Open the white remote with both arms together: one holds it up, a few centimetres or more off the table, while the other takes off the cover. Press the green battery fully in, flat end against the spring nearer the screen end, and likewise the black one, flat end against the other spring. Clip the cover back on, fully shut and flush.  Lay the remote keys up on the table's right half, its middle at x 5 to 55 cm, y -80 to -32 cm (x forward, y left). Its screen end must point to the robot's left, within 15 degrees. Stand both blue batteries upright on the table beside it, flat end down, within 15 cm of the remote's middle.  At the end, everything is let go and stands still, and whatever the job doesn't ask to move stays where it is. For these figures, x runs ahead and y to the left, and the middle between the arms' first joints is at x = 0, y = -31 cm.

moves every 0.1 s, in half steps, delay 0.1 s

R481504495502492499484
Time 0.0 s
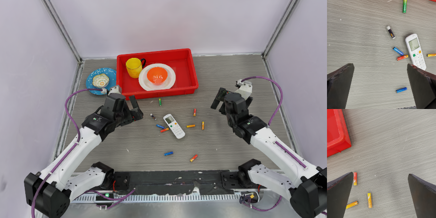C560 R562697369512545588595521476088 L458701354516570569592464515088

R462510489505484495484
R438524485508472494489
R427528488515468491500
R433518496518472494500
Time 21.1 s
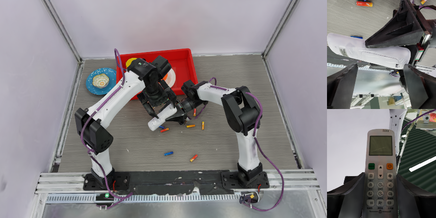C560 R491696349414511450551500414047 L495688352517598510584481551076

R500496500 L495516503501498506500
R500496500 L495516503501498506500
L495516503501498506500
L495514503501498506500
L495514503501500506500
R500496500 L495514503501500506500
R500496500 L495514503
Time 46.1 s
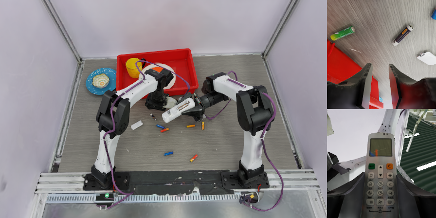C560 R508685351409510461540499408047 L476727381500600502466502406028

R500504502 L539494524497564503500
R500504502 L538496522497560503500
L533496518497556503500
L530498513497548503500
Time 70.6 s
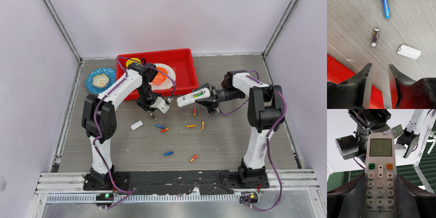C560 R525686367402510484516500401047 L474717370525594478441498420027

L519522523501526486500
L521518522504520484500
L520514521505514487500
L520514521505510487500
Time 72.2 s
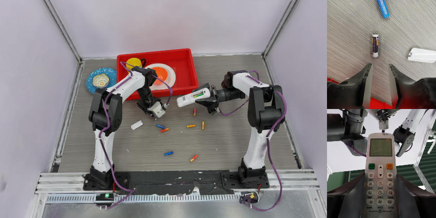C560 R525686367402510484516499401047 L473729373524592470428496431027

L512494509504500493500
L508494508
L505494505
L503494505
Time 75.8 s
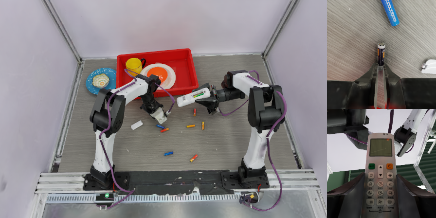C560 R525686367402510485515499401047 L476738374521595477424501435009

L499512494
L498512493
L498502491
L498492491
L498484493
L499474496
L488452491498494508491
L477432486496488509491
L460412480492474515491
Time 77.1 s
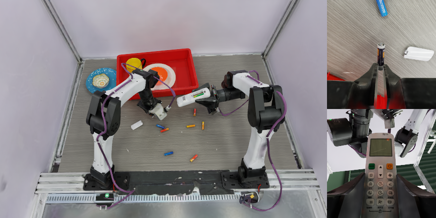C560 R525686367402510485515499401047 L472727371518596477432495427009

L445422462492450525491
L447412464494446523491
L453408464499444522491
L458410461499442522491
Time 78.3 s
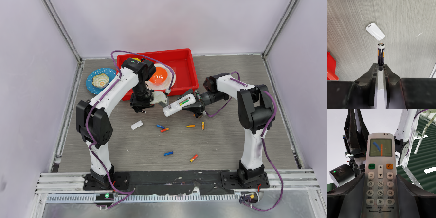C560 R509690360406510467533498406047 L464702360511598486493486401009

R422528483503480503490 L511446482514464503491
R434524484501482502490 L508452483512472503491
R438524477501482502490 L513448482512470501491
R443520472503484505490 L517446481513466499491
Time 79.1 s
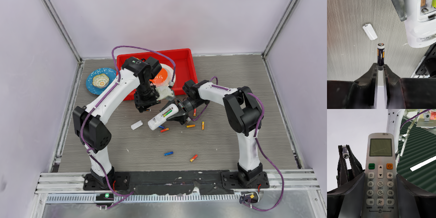C560 R491694348414510449551499414047 L471693355514599498520495402009

R499512512 L557426462519450482491
R499508512 L544442472514458485491
R499506512 L540456479512464484491
R500508510 L538466489512468484491
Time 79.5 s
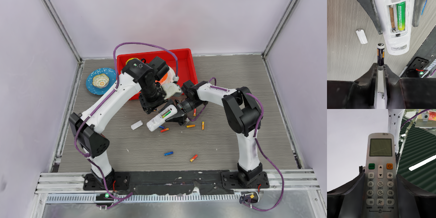C560 R491695348415510449551500414047 L480684349520598507539499408009

R498508508 L541470493512472484491
R499506504 L540470497513478482491
L535470500513480482491
L530470503514484485491
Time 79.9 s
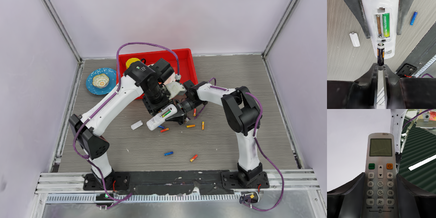C560 R491696349414509449551500414047 L485683346523597510546498411009

L522472503514486487491
L514480510513490489491
L508486516510492492491
L505494520510494494491
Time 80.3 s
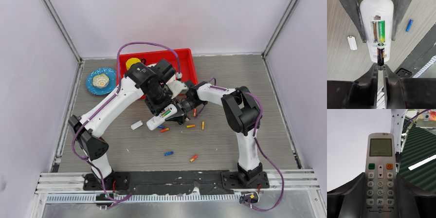C560 R491696349414509450551501414047 L488682346527595513550498413009

L502500519507494496491
L502500517507496496491
L501498515507496498491
L501494515507496496491
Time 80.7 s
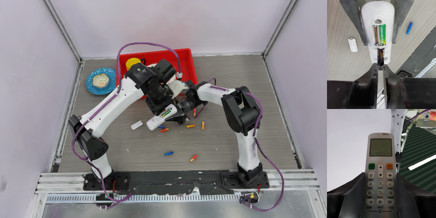C560 R491696349414509449551500414047 L488683347527595514550498413009

L499492512507496496491
L499492512507496498491
L497492512507496498491
L497492512507496498491
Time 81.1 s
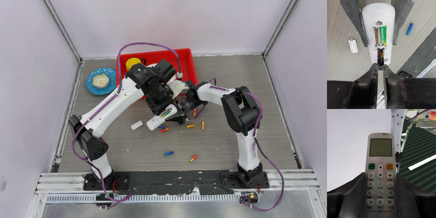C560 R491696349414509449551500414047 L489683347527595514550499413009

L498492510505496497491
L497494505
L498496501
hold
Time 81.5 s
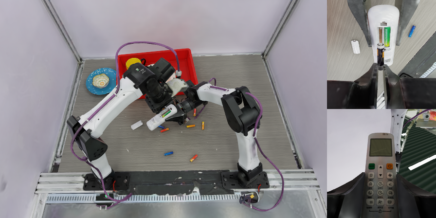C560 R491696349414509449551500414047 L488682348529594517551500414009

hold
hold
L502516500
L503526503500498502491
L505534503
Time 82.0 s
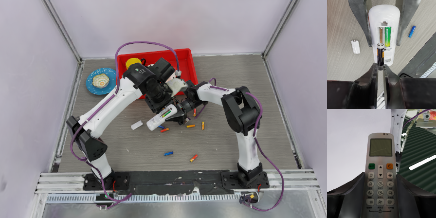C560 R491696349414509449551500414047 L488683348528594517552500414009

L507528506
L509516506
L509510506
L511508507
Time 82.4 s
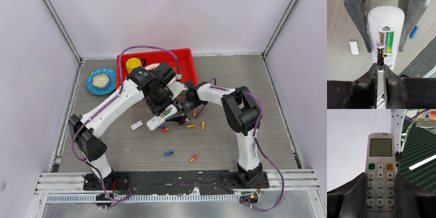C560 R491696349414509449551500414047 L488688349527595516552500415009

L509512504
L509512504
L512510503
L513508505
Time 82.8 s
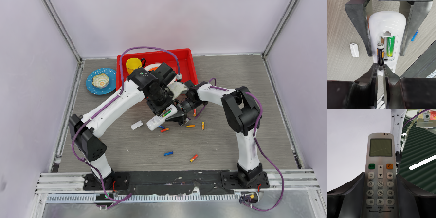C560 R491696349414509450551500414047 L489689350527595517553500415009

L512508503
L512508503
L512506503
L509506504
L509508504
L509508504
L510508502
L509508504
L507508504
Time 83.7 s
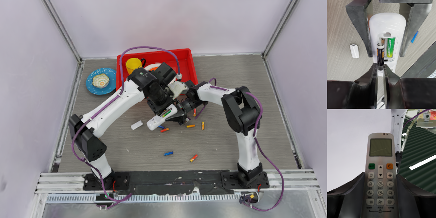C560 R491696349414509450551500414047 L490689350528594518553500415009

L506508501
L504508501
L502506500
L500506498
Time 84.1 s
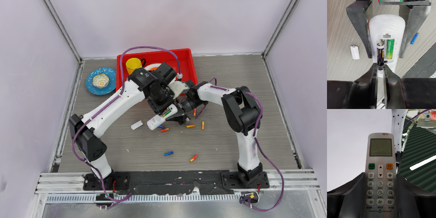C560 R491696349414509450550499413047 L490689350529594518553500415009

L500506498
L498504500
L496500501
L492492498
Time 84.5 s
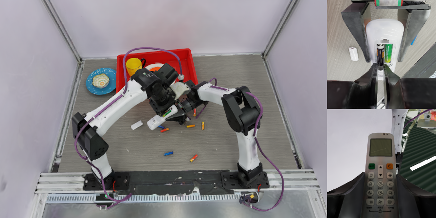C560 R491696350414510450550499413047 L492691350528595516552499415009

L492490498
L494490499
L495490497
L495490497
L495490497
L495492497
L495492497
L497494497
L496496499
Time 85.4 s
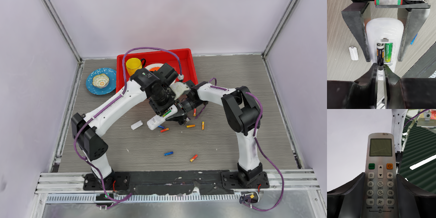C560 R491696349414509450550499414047 L491690350528594517552500415009

L498500500500498502514
L500502500500498502507
L500502500500498502506
hold
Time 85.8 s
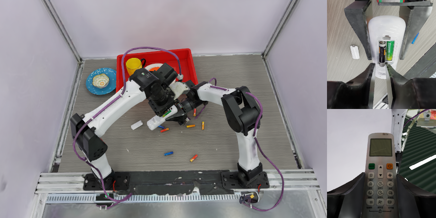C560 R491696349414509450550500414047 L490690350527595518553501415017

hold
L504500499
L504500499
L504500499
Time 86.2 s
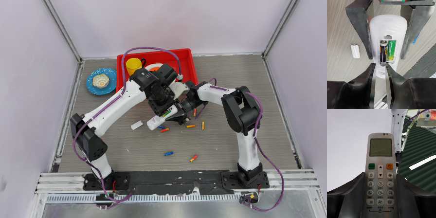C560 R491696349414509450550500414047 L490690350526595518553502415016

L506500501
L500486498
L495472495
L485482486501502496500
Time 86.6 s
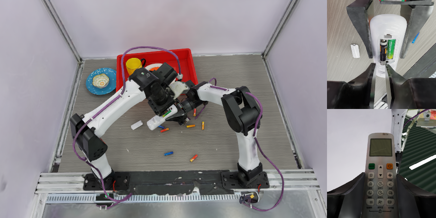C560 R491696349414509450550500414047 L490688350527594519554502416016

L474502479501502494500
L464520471501504494500
L463518474505504489500
L485516494507504487490
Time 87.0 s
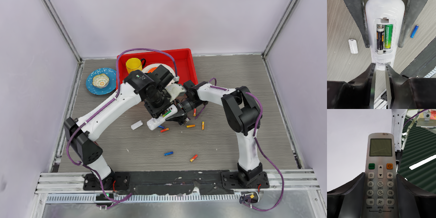C560 R491696349414509450550500414047 L486689346527595518554501416016

L508520510507504489490
L524526520504506493494
L528534521503506497500
L521532515
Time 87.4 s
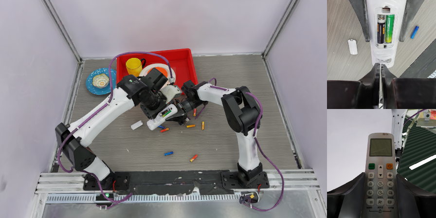C560 R491696349414509450550500414047 L485689346531593521554501416004

L514530510
L519520513500506498500
L529514517501506496500
L538510522501504494500
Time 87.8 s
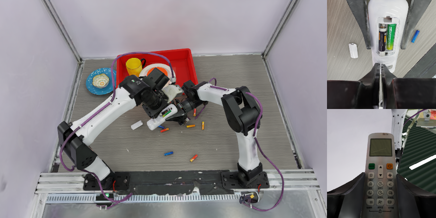C560 R491696349414509450550500414047 L486691348532592522554501416004

L545504527504504493500
L551494529507504489500
L553490527507506487500
L557488528507504487500
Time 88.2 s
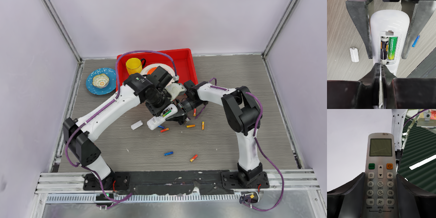C560 R491696350414509450550500413047 L489691350532592521554501416004

R497500497 L560488531510504486500
R495500497 L559490529510504486500
R495500497 L555492528510504484500
R497498497 L548496524507504487500
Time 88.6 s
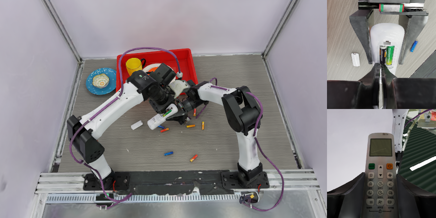C560 R491696350414510450550500413047 L494689353535591523554501416004

R498496500 L540500520504504491500
R501496504 L539500518504504491500
R503496505 L532500512502504492500
R503496505 L527502507502502492500
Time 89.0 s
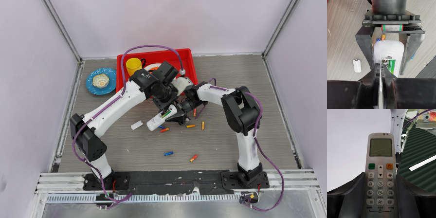C560 R491696349414510449551500414047 L497689355537589525554501416004

R503496505 L525504506501502494500
R501498502 L525508506
L527512509
L529514509
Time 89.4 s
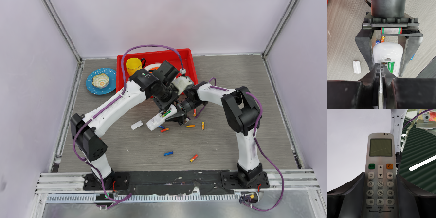C560 R491696349414510449551500414047 L498688355538589525554501416004

L527514509
L525514508
L525514508
L523514508
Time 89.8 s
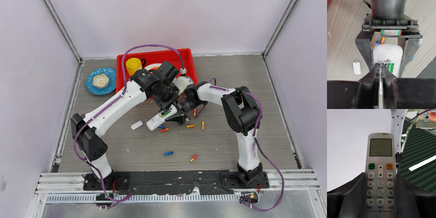C560 R491696349414510450551500414047 L498688356539589526554501416004

L523514508
L521514505
L519514505
R499498496 L516514502
